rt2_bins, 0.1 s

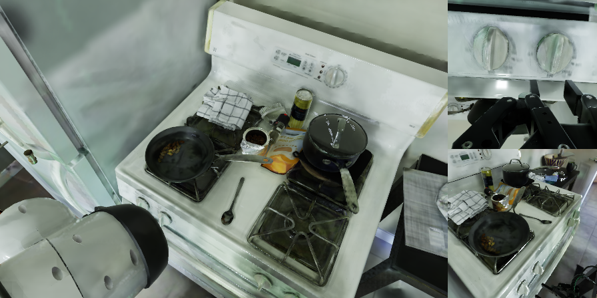R 323 394 -17, 96 -2 -27, 1 100 -4, 35. Camera 151 -12 797, 52 28 -81, 48 -88 1

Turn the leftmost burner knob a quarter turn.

0 128 128 128 128 127 128 139
